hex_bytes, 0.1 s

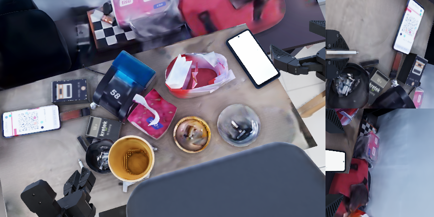R 284 681 337, -44 59 67, 85 4 53, 108. L -204 824 23, -10 83 54, 89 -17 42, 14. Camera 862, 0 97 23, 100 0 0

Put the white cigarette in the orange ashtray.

8008008008008008000007F47FD813800800800DD5
